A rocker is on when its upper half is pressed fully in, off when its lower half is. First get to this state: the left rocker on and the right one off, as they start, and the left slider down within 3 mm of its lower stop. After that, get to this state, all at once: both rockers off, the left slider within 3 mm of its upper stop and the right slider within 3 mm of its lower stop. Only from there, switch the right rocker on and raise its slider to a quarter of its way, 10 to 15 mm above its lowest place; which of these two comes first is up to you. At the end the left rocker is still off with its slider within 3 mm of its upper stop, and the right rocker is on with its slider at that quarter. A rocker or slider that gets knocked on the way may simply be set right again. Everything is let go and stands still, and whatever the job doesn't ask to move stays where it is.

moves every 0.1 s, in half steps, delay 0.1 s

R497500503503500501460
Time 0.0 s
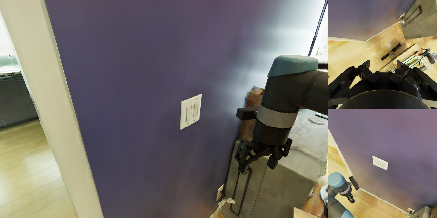C527 R563598337498600501597501523085

R497500508505498502460
R492500518514496508460
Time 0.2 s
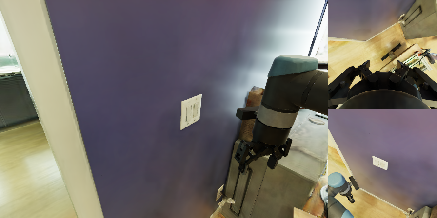C527 R563598337498600501597502523085

R487500527521494509490
R480500542530492516460
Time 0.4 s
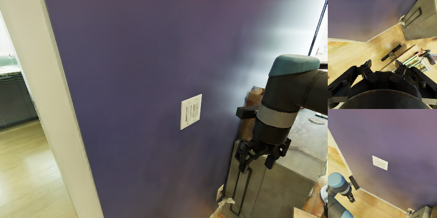C527 R562598338497600503597502524069

R475500552539490519460
R468500568548486525460
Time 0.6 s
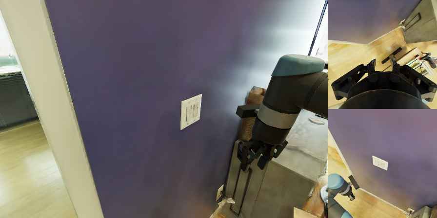C527 R561597341493599511597504526045

R463498578556484528460
R459498588564482533460
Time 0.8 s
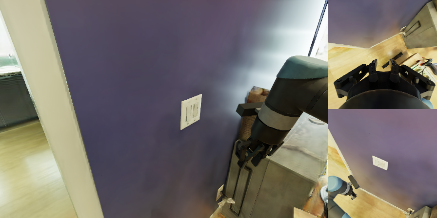C527 R559597344489598518596506528035

R455496596571480535471
R451494602577480539485
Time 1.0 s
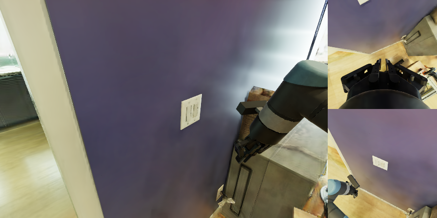C527 R556597350481594530594509533011

R449494607581478540494
R448492610584478541500
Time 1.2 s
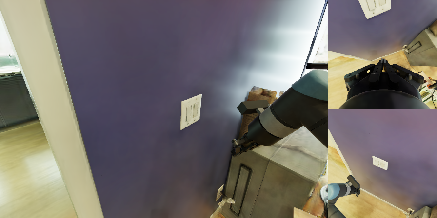C527 R553596356472586543592511538002

R448492610585478543500
R449492607585478543500
